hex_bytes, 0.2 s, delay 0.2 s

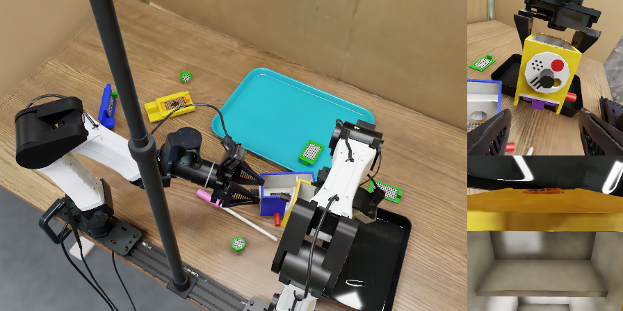R 182 905 471, -18 98 0, -27 -5 -96, 70. L 43 886 511, 95 17 -27, -21 -31 -93, 57. Camera 1067, -1 83 56, 100 1 0

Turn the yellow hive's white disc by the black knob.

800800800800800800AE682480B8A68027C88437FF
